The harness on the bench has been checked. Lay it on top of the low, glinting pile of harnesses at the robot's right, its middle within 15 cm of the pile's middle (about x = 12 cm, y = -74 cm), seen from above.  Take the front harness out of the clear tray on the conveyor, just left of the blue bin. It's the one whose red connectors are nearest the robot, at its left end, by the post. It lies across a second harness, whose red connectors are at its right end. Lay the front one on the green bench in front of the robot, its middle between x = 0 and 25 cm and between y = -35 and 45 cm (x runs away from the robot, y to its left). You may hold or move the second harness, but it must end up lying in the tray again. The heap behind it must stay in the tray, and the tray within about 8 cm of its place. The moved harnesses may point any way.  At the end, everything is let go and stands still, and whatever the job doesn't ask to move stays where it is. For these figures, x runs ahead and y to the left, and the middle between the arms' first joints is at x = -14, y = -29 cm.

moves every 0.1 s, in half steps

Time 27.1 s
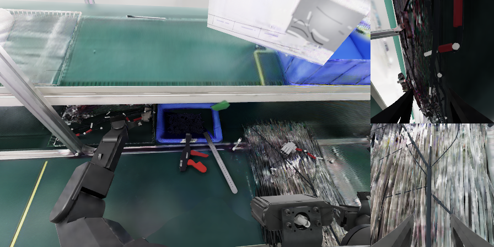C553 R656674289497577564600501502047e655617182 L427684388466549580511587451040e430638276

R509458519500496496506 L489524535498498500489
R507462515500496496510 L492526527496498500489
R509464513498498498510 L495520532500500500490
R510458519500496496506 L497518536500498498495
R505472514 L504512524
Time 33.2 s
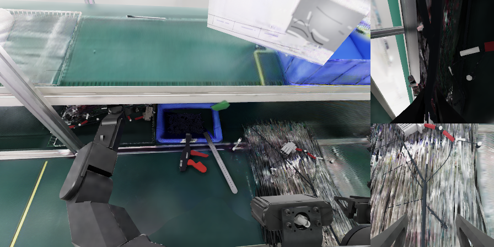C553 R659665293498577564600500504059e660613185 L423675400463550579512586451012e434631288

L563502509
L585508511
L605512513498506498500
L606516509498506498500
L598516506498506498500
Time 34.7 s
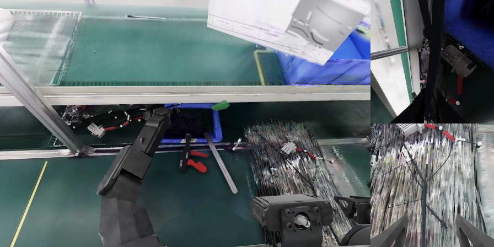C553 R659665293498577564600500504059e660613185 L473674398463550579513586452012e452644293

L538516423498508500500
L514504423
L510506421
L514506421
L516506421
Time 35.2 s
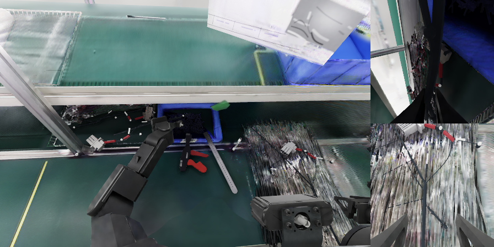C553 R659665293498577564600500504059e660613185 L476675380464549579512587451012e446651280

L512504423
L510506421
L510508421
L510508421
L505510420498506500500
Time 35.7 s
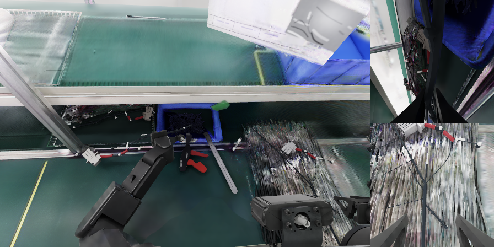C553 R659665293498577564600500504059e660613185 L478676362465550580511586451012e441655266

L498512422498508502500
L490514421496510502500
L490518423496512502500
L484518424496516502500e460484426
L480522424494516503500e458478426
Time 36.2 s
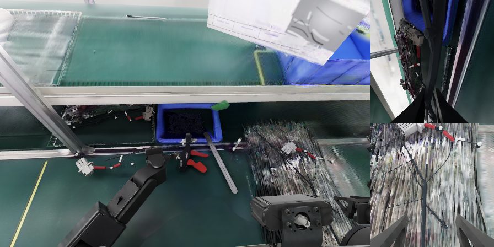C553 R659665293498577564600500504059e660613185 L475679344474552581506585448012e431652251

L474522424494516503500
L474522428496518504500
L470522427496516506500
L474526426494518505500
L476528428494518505500
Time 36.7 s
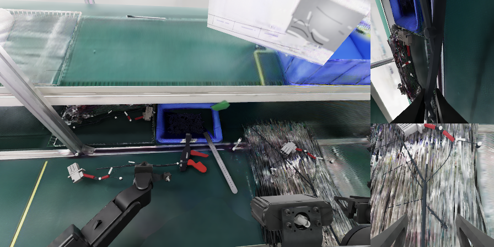C553 R659665293498577564600500504059e660613185 L468683328486553583496584446012e420641236

L476532430494514505500
L486526453494508503500
L495534461494506502500
L502536470498506500500
L495550459492504503500
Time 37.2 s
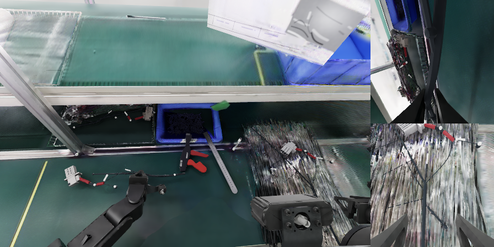C553 R659665293498577564600500504059e660613185 L466686320491553585492584447012e416635230

L493552463490502503500
L492550471492500505500
L496552476492500505500
L504552474490502501500
L508554473490502501500
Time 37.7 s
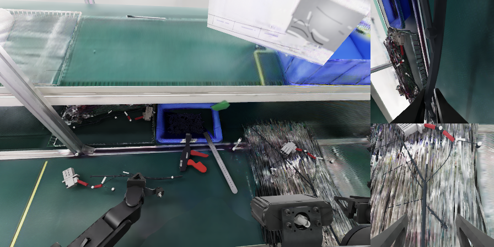C553 R659665293498577564600500504059e660613185 L464690319490552585490584447012e416635228

L510556471490502501500
L513558469490502499500
L512554471490502501500
L512548471488502501500
L514540473490502499500
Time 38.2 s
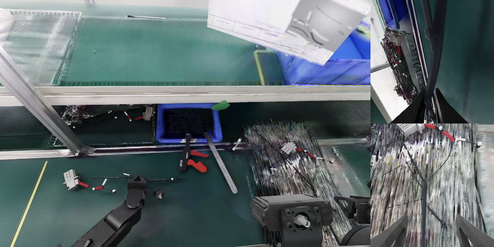C553 R659665293498577564600500504059e660613185 L464693318490552585490584447012e417636228

L512536475490502499500
L512538475490502501500
L512536475490502501500
L510528481492502499500
L503516488
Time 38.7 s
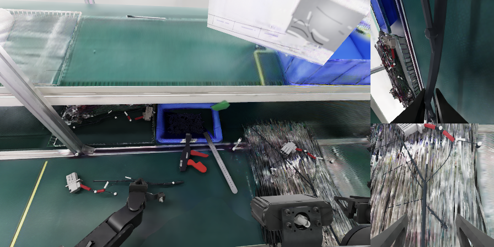C553 R659665293498577564600500504059e660613185 L465697315491555583490582444012e417637227

L500508496
L502504496
hold
hold
hold
L502500500500500500518
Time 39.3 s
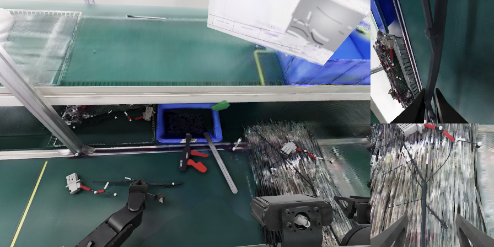C553 R659665293498577564600500504059e660613185 L465697315491556582490582443015e418637227

L502500500500500500518
L502500500502500500512
hold
hold
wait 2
L501494486
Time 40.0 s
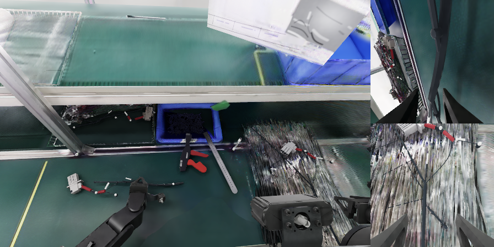C553 R659665293498577564600500504059e660613185 L465697314490555583490582444029e417636227

L502484474
L505466460500502500505
L509442459502504498505
L509426465504504498515
L508418475504502498513
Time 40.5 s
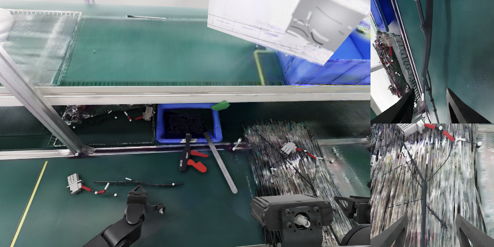C553 R659665293498577564600500504059e660613185 L466692303490558580489580441042e414630223

L505412482506502498521
L503406488510502499515
L498430500510500499508
L499456512508500499500
L494470520508500501500
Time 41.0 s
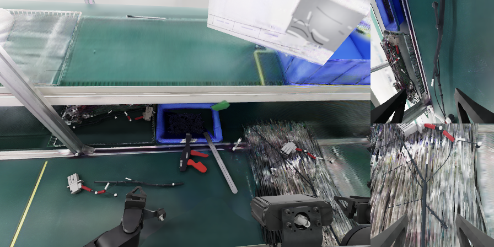C553 R659665293498577564600500504059e660613185 L468683298491559581489580441059e410622223

L494470522508500501500
L494470522508498501500
L494470522510498499500
L497478516506500498500
L497488510
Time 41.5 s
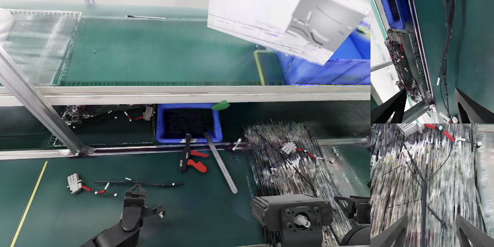C553 R659665293498577564600500504059e660613185 L467680299491557582490581443059e410622222

L498492506
L498494504
L498496504
hold
hold
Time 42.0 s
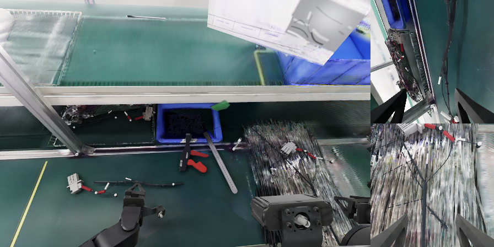C553 R659665293498577564600500504059e660613185 L467680300491556582490581443059e410621223

hold
hold
hold
hold
hold
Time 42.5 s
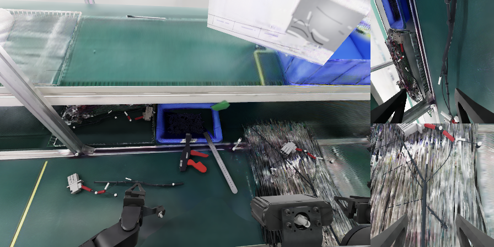C553 R659665293498577564600500504059e660613185 L467680300491556582490581443059e410621223

hold
hold
hold
hold
hold
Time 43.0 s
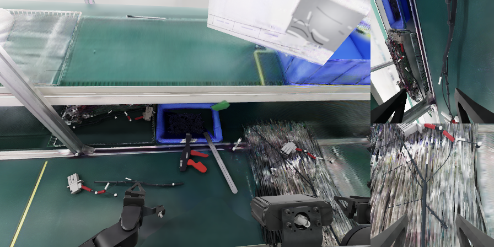C553 R659665293498577564600500504059e660613185 L467680300491556582490582443059e410621223

done
